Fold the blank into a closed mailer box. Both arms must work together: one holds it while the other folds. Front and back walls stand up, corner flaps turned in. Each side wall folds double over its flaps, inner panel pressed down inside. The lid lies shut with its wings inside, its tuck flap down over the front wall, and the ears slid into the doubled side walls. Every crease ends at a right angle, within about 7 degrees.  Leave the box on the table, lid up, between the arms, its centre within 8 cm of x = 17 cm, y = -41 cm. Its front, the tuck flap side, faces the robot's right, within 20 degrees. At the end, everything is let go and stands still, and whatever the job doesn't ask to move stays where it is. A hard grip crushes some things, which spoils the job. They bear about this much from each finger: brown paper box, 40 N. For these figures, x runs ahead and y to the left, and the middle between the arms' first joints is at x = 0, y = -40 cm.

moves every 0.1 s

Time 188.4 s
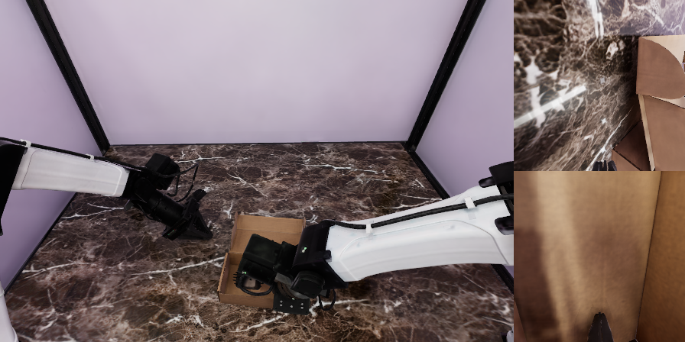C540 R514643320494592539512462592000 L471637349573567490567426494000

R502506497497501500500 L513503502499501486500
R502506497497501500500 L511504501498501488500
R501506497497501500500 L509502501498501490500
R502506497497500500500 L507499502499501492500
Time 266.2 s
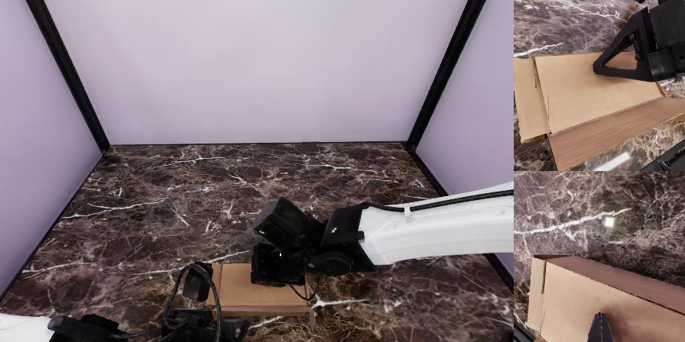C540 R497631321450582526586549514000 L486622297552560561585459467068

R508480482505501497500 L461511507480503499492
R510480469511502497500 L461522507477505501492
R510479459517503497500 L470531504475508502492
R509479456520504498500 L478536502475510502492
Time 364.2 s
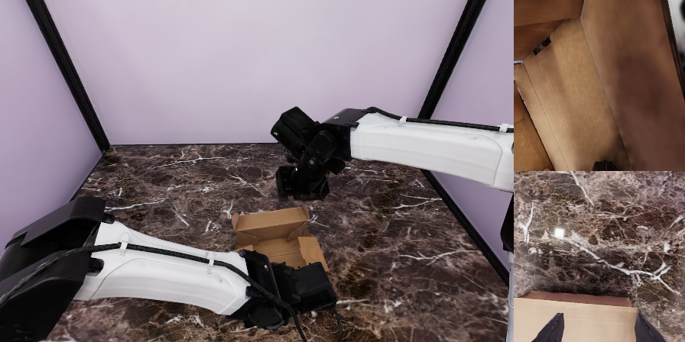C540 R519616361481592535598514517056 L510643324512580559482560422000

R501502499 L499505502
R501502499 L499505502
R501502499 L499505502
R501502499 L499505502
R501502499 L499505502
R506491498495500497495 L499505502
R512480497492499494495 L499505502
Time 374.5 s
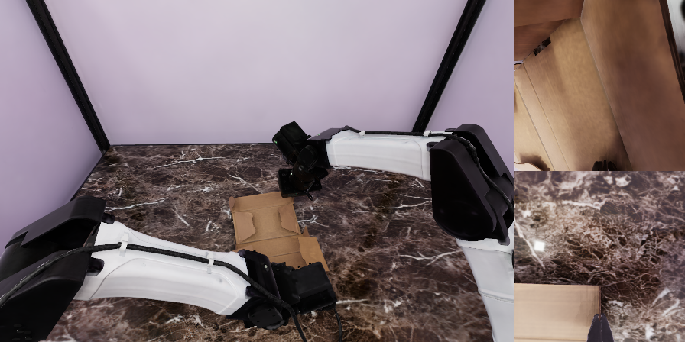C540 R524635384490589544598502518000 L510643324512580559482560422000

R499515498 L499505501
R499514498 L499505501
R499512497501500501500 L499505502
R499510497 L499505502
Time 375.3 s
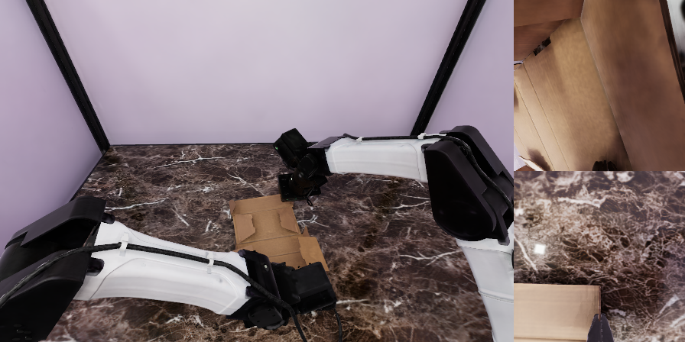C540 R524638384489588546598503518000 L510643324512580559482560422000

R500504496 L499505502
R500503496 L499505502
R500501496 L499505502
R500500497 L499505502
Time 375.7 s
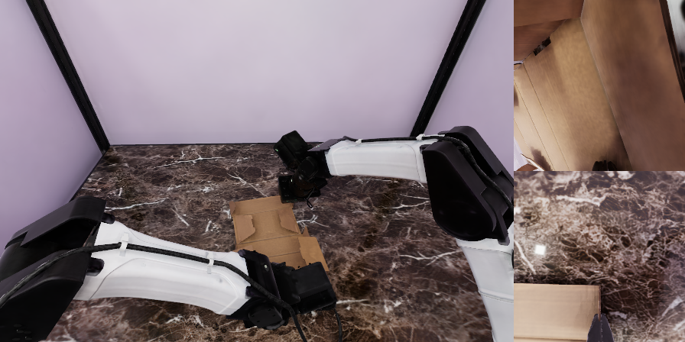C540 R524639384489588547598503518000 L510643324512580559482560422000

R500499497 L499505501
R500499497 L499505501
R500499497 L499505502
R500499497 L499505502
R500499497 L499505501
R500499497 L499505502
R500499497 L499505502
R500499497 L499505501
R499499498 L499505501
R499499498 L499505502
R499499498500501500508 L499505502
R499499498500501500508 L499505501
R499498499500500500508 L499505502
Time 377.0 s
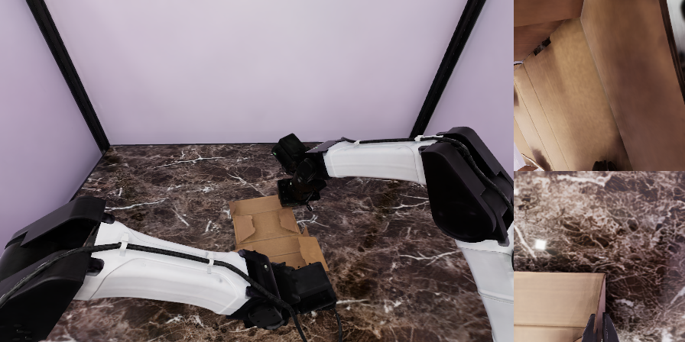C540 R523641381490590543599503517006 L510643324512580559482560422000

R502494509504500500500 L499505502
R502494511504500500500 L499505501
R502494512504500500500 L499505501
R502494512504500500506 L499505502
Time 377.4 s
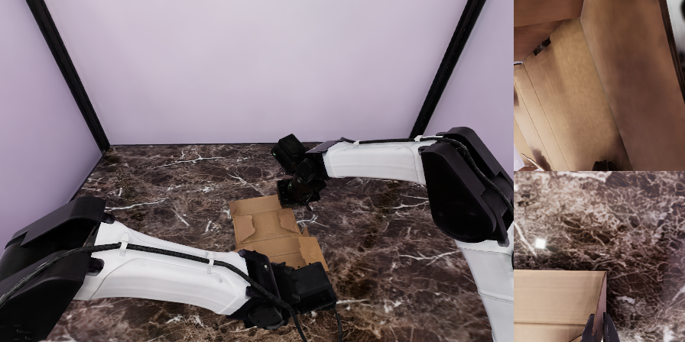C540 R523641380490590542598503517008 L510643324512580559482560422000

R502494511504500500506 L499505502
R502494511504500500500 L499505502
R502494511504500500500 L499505502
R501494511504501500500 L499505501
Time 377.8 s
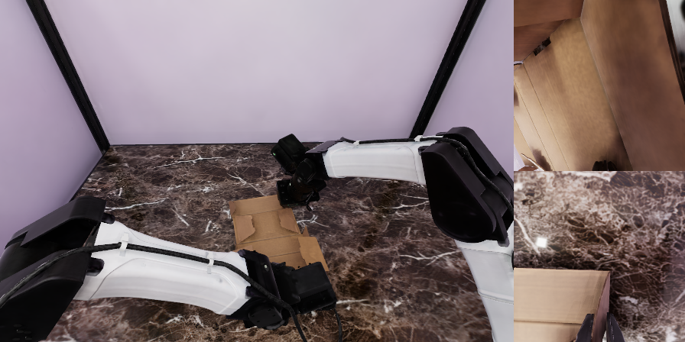C540 R522641380489590542598504519012 L510643324512580559482560422000

R500494509504501500500 L499505502
R501492507504501500508 L499505502
R503492503503501500508 L499505502
R504486498502501500510 L499505502
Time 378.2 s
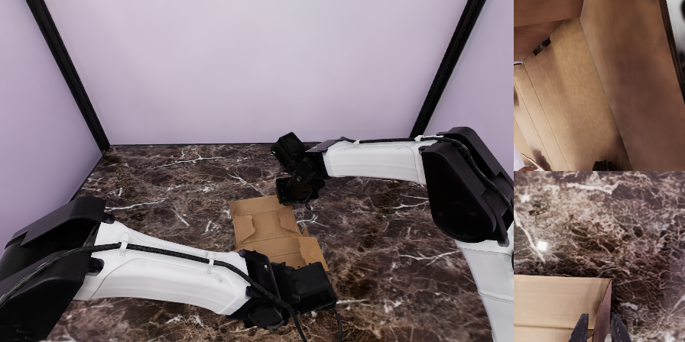C540 R522640382488589544598504519020 L510643324512580559482560422000

R505480493501501500505 L499505501
R505481492 L499505502
R506485492 L499505502
R507494492 L499505502
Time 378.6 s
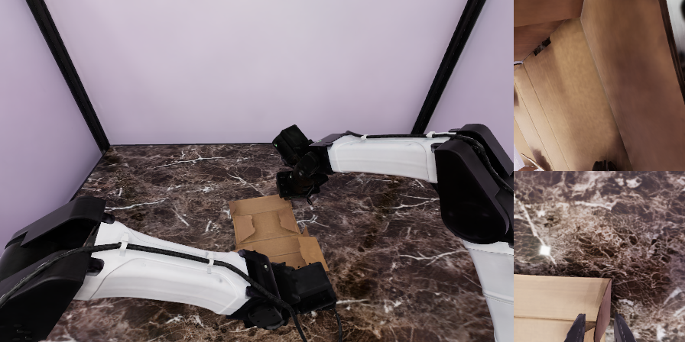C540 R521634382486587547598505519024 L510643324512580559482560422000

R508502492497501497500 L499505501
R508504491497501497500 L499505502
R507504492497501497500 L499505501
R506503493498501498500 L499505501
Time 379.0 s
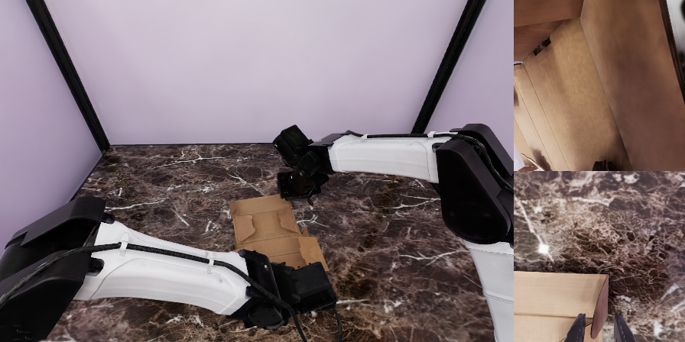C540 R522634382488588546598504519024 L510643324512580559482560422000

R505502495 L499505502
R504500497 L499505502
R501498499 L499505502
R500498500 L499505502
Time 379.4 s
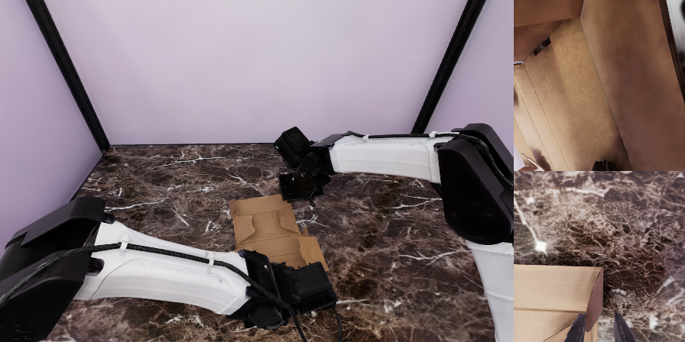C540 R524635380489589545598503518024 L510643324512580559482560422000

L499505502
L499505501
L499505501
L499505501
L499505502
L499505502
L499505502
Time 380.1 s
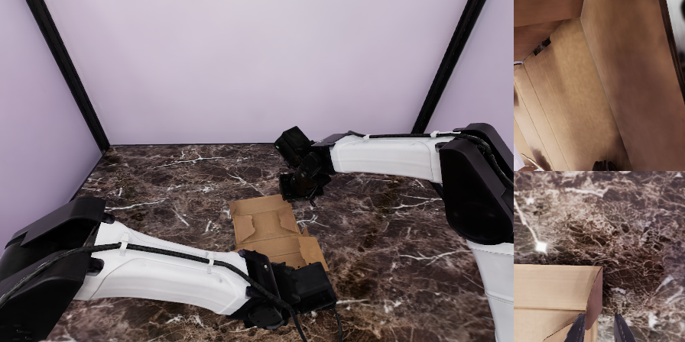C540 R524635380489589545598503518024 L510643324512580559482560422000

L499505501
R500490496500500500505 L499505501
R501481491500500500505 L499505502
R498481482496500498535 L499505502
R495485475493500496532 L499505501
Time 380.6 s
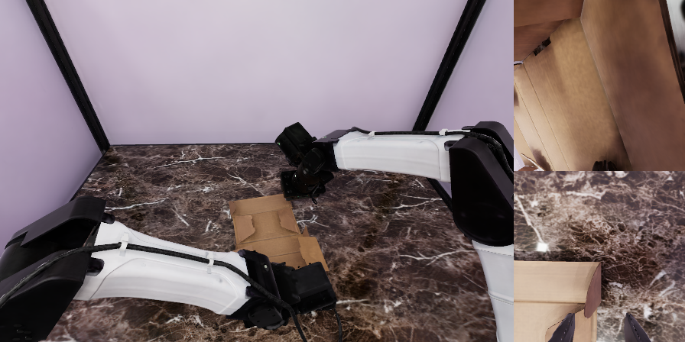C540 R524631378489589544599503517049 L510643324512580559482560422000

R492493471490500494521 L499505501
R491498474490499494500 L499505502
R493506480490500494508 L499505502
R496514485490500493507 L499505501
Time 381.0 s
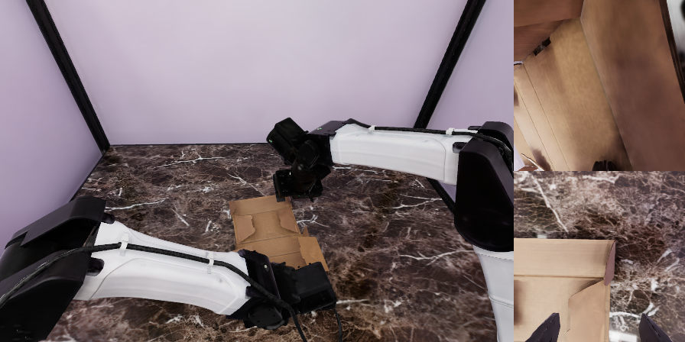C540 R521626373491591540598502517065 L510643324512580559482560423000

R497520487489500493505 L499505502
R497523488490500493500 L499505502
R497523487490499494508 L499505502
R495521488491499494508 L499505501
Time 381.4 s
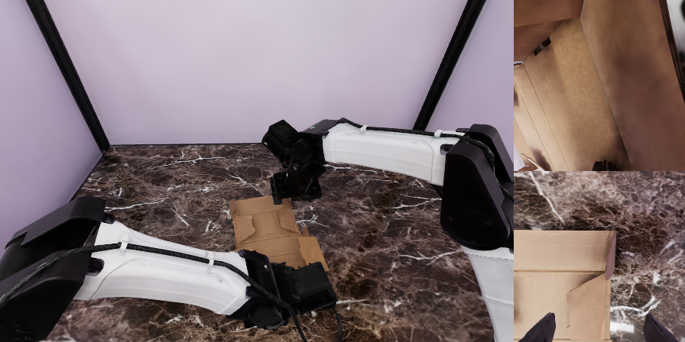C540 R521628371495594535599499516072 L510643324512580559482560423000

R493520489491499495505 L499505502
R492520489491499495500 L499505502
R495520488492499496500 L499505501
R497518489493499496500 L499505502
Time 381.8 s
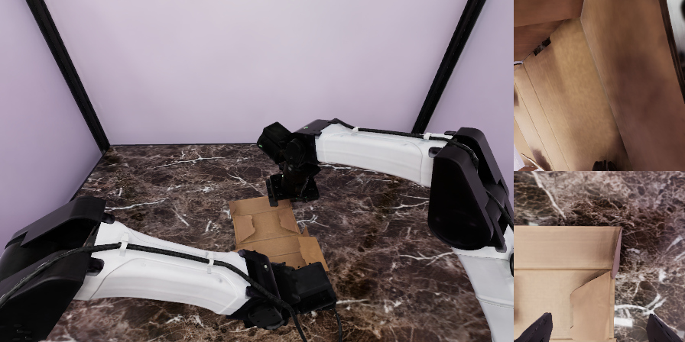C540 R520630370497595532599497516074 L510643324512580559482560423000

R497515491494499497500 L499505502
R497515492494498498500 L499505501
R496514493495498498500 L499505502
R496515493495498498500 L499505502
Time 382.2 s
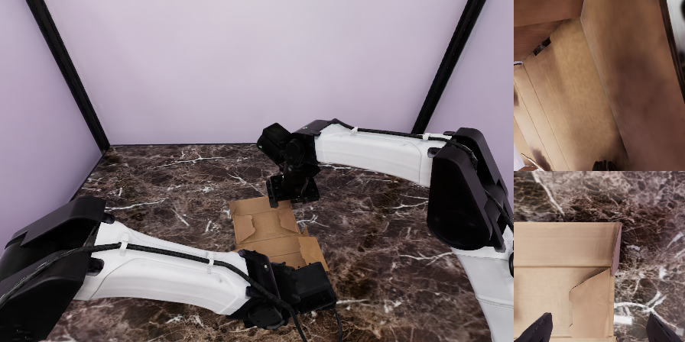C540 R520631370498595531599497516074 L510643324512580559482560423000

R496513493495498498500 L499505501
R497509494496499499500 L499505501
R499503497 L499505502
L499505502
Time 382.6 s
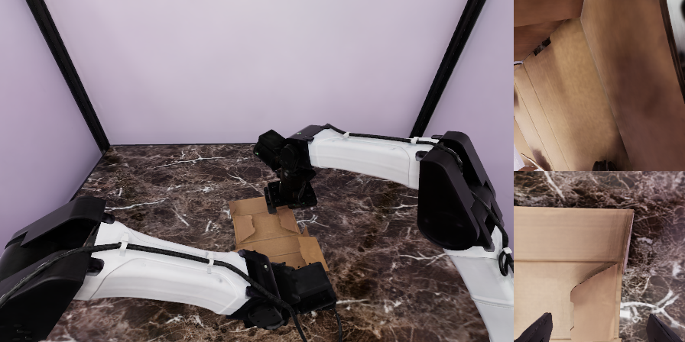C540 R519634368499596526598496517074 L510643324512580559482560423000

R500497501 L499505501
R500497502 L499505501
R500497502 L499505501
R501498502 L499505502
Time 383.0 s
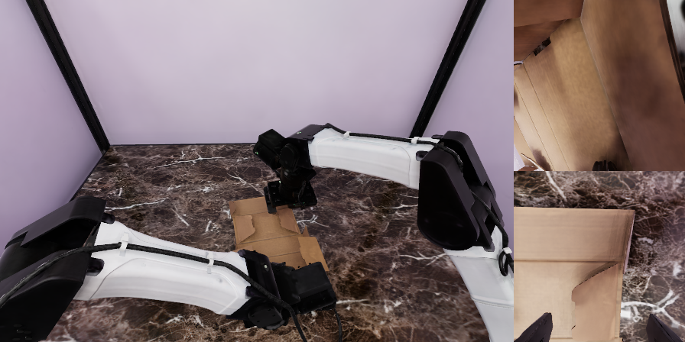C540 R519634368499596526598496517074 L510643324512580559482560423000

R501498501 L499505502
L499505502
L499505501
L499505501
L499505502
R502508499502500494500 L499505501
R502516496503500488500 L499505502
R504520497503500486500 L499505502
R504524496502500486500 L499505502
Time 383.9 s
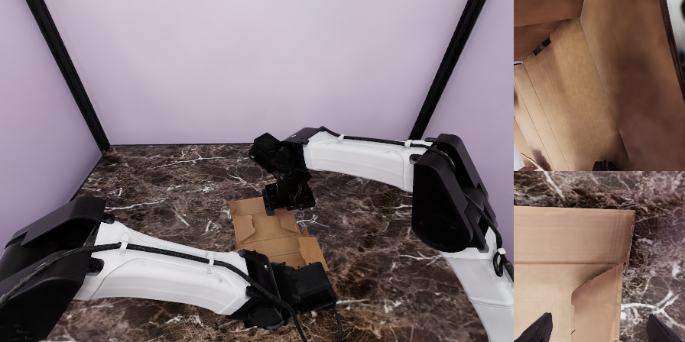C540 R518636367504596528598490518074 L510643324512580559482560423000

R509522498501500489500 L499505501
R513515501501501492500 L499505501
R515508503502501495500 L499505501
R516508503501501496500 L499505502
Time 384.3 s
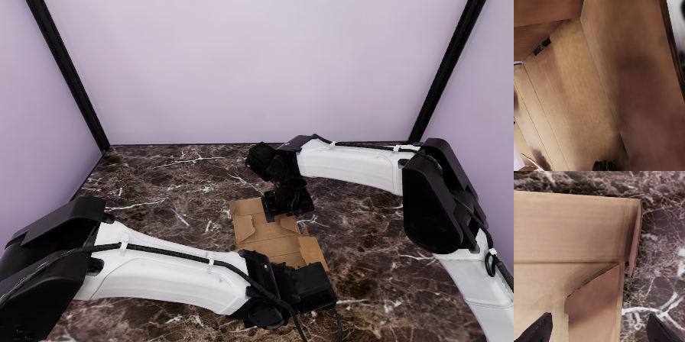C540 R520640366510596528597485518074 L510643324512580559482560423000

R515505502501500496500 L499505501
R512497505502500498500 L499505501
R511493506503500499500 L499505502
R512491505503500498500 L499505502
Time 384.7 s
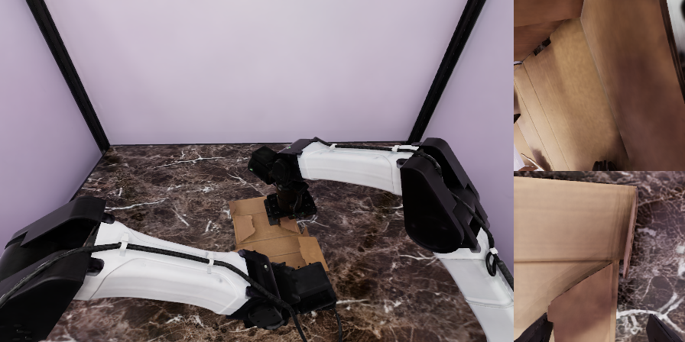C540 R522642366511596527597484517074 L510643324512580559482560423000

R513488505503499498500 L499505502
R513485505503499498500 L499505501
R514483504502499498500 L499505501
R515481504503499499500 L499505502
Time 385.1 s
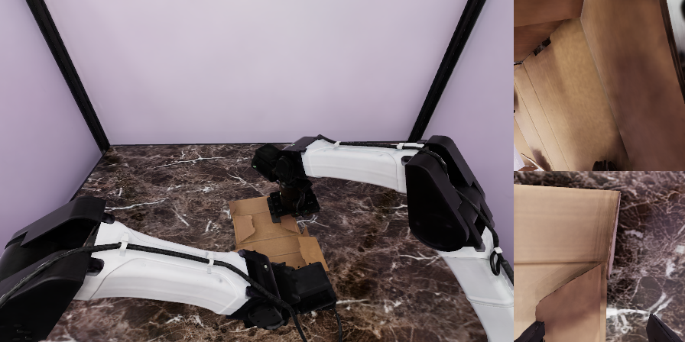C540 R524640367511596527597484516074 L510643324512580559482560423000

R516482503502498498500 L499505502
R517485502502498498500 L499505501
R515487503502498498500 L499505501
R512491501501498498500 L499505502
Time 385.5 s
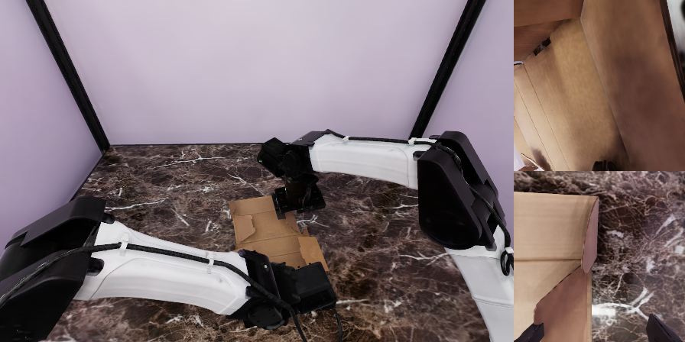C540 R527637368511595528597484516074 L510643324512580559482560423000

R508492502 L499505501
R506493501 L499505501
R506493501 L499505502
R506493501 L499505502
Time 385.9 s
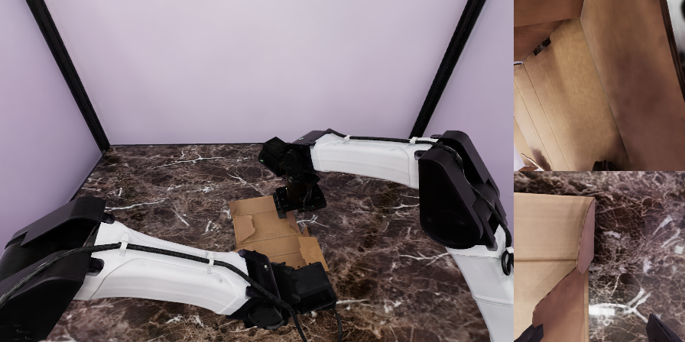C540 R527637368511595528597484517074 L510643324512580559482560423000

R506493501 L499505502
R505493501 L499505501
R504494501 L499505501
R503497501 L499505502
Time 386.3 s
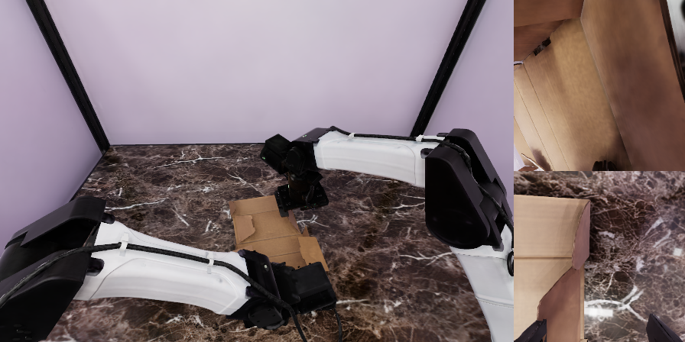C540 R528635368511595529597484518074 L510643324512580559482560423000

L499505502
R501502500 L499505501
R500502500 L499505501
L499505502
L499505501
L499505502
L499505501
L499505501
L499505501
L499505502
R502502500499501503495 L499505502
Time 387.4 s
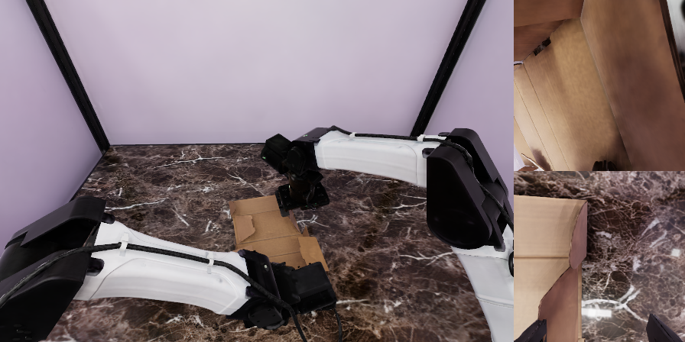C540 R529635368511595529597483518074 L510643324512580559482560423000

R505503501498501507495 L499505501
R505503501498500507493 L499505501
R502498502499500511492 L499505502
R496493504500499515492 L499505502
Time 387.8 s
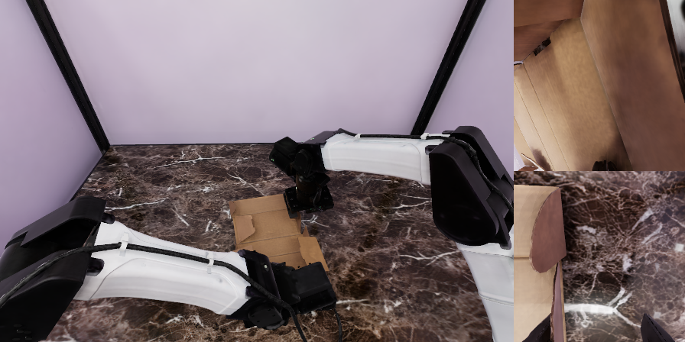C540 R533638368510596526598486516064 L510643324512580559482560423000

R493492502500498516492 L499505502
R492492503500498515492 L499505501
R491493504501498512494 L499505501
R490495502501498509500 L499505502
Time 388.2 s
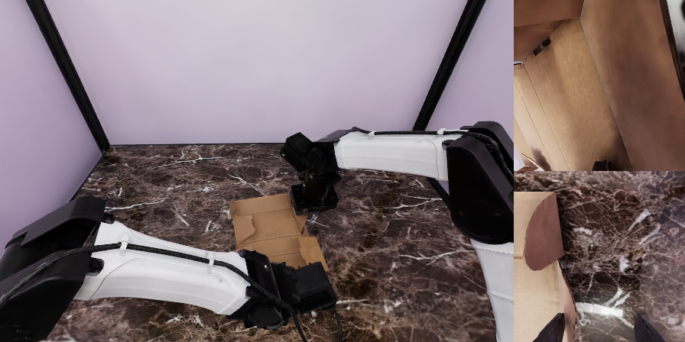C540 R534638368501597526599495515055 L510643324512580559482560423000

R490495501500497506500 L499505502
R490495500500498505500 L499505501
R491494500500498505500 L499505501
R491494500501498505500 L499505502
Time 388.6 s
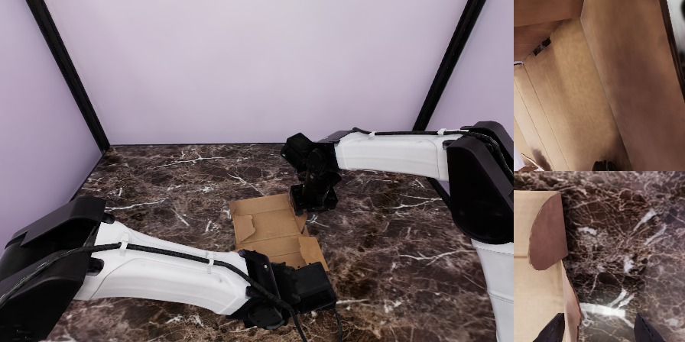C540 R533638368499597525599497516055 L510643324512580559482560423000

R492494501501498504500 L499505502
R494494501501499503500 L499505501
R497496500 L499505501
L499505502
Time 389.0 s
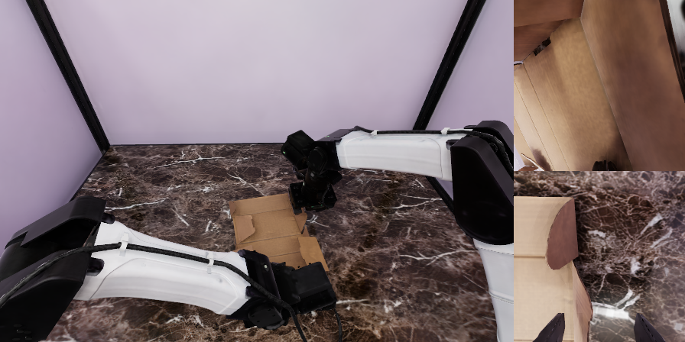C540 R531637369496597526599500517055 L510643324512580559482560423000

L499505502
L499505501
L499505501
L499505501
L499505502
R499500501 L499505502
R498500501 L499505502
R497500500 L499505501
R496500501 L499505501
R495500500 L499505501
R493499500 L499505501
R492500499 L499505502
R491500498 L499505502
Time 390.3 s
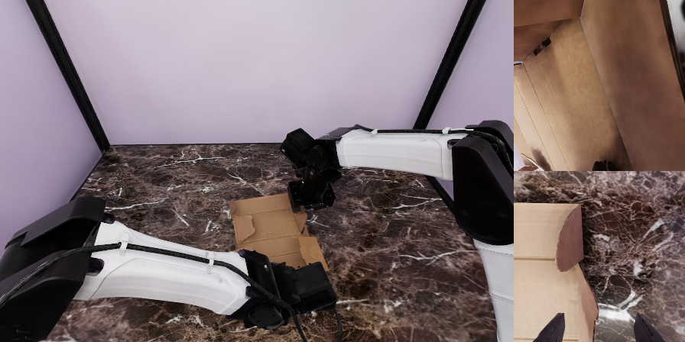C540 R530635369494596527598501518055 L510643324512580559482560423000

R490502497 L499505501
R491503496 L499505501
R493506496498501498500 L499505502
R497509495497501497500 L499505501
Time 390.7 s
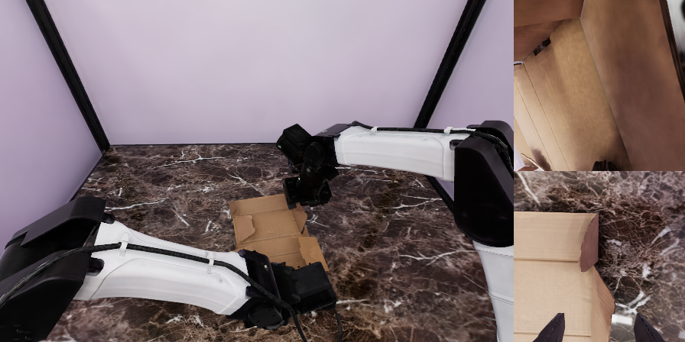C540 R527632370492595529598502518055 L510643324512580559482560423000

R500512495497501497500 L499505501
R501513495497502496500 L499505502
R500513496497502497500 L499505502
R500513496497502497500 L499505501
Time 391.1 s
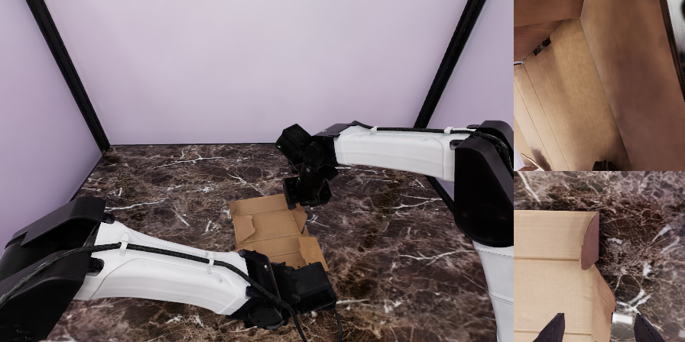C540 R527632369493596528598502518055 L510643324512580559482560423000

R501513496497501497500 L499505501
R502512497498501497500 L499505502
R502508498498501497500 L499505502
R502503500 L499505501
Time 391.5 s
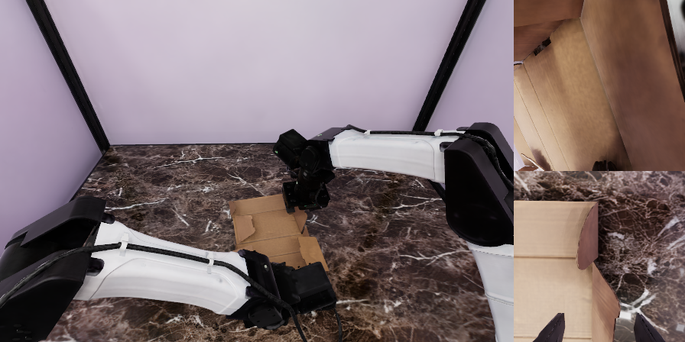C540 R527635368495596526599500517055 L510643324512580559482560423000

L499505501
L499505501
L499505502
L499505502
L499505501
R494500500 L499505501
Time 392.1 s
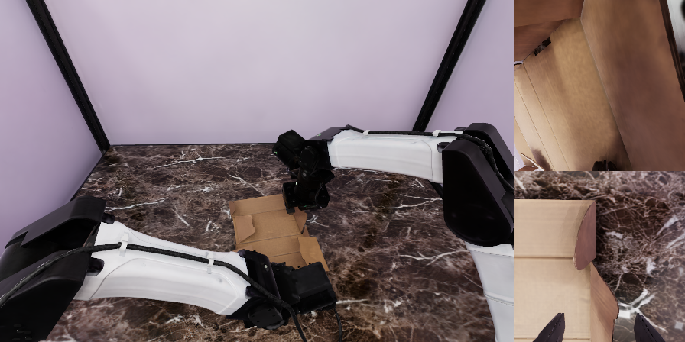C540 R527636368496597526599499517055 L510643324512580559482560423000

R490501499 L499505501
R490502498 L499505502
R491504497 L499505502
R493504496 L499505501
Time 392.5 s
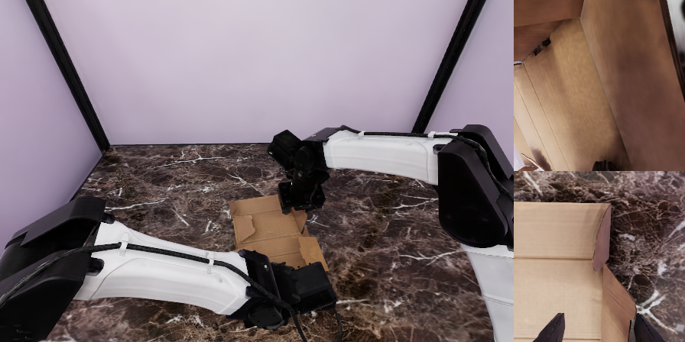C540 R524635368496596526599500517055 L510643324512580559482560423000

R493503498 L499505501
R492502498 L499505501
R493502497 L499505501
R494502497 L499505502
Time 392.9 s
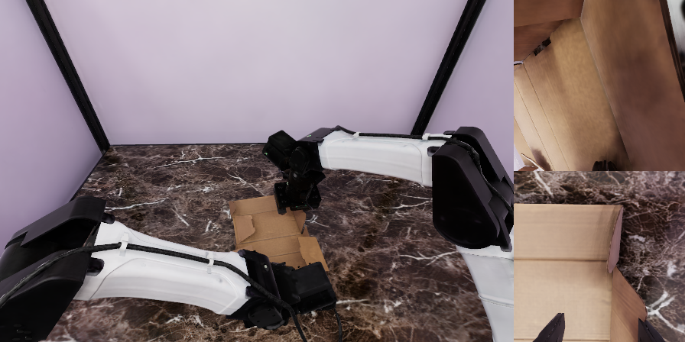C540 R522635368496596527599500517055 L510643324512580559482560423000

R495503498 L499505502
R495503498 L499505502
R497503498 L499505501
R499503498 L499505501
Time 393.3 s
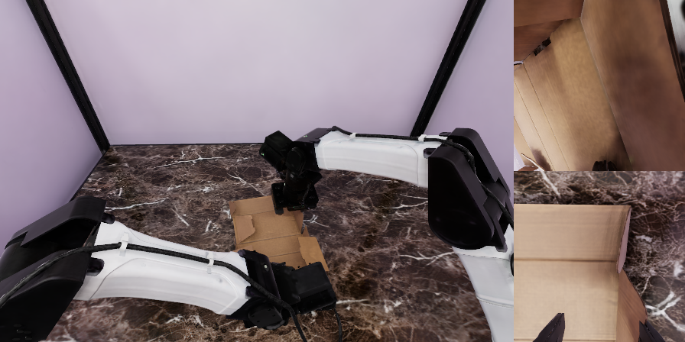C540 R520635367496596526599500517055 L510643324512580559482560423000

R500503498 L499505501
R500503499 L499505501
R500502499 L499505501
R500503499 L499505502
R500502499 L499505501
L499505502
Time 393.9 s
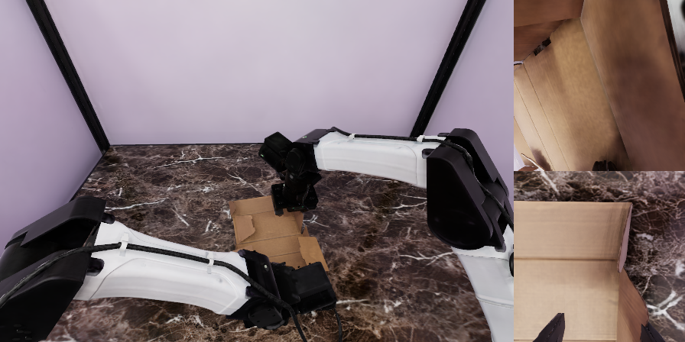C540 R520636367496596526599499517055 L510643324512580559482560423000

L499505501
L499505501
L499505501
L499505501
L499505501
R499500500 L499505502
R497500499 L499505502
R495500499 L499505502
R494500499 L499505501
R495499500 L499505501
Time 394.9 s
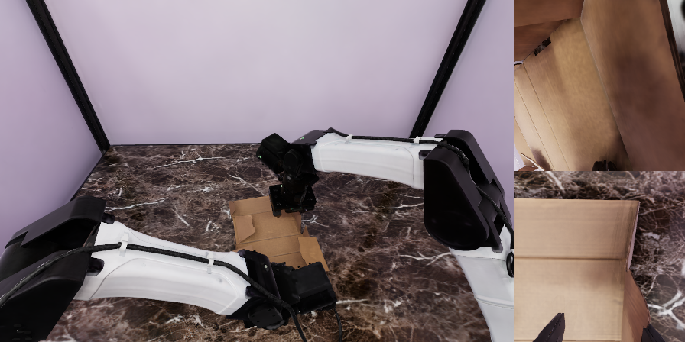C540 R519636367496597526599499517055 L510643324512580559482560423000

R496499500 L499505501
R497499501 L499505501
R497499501 L499505501
R498499501 L499505502
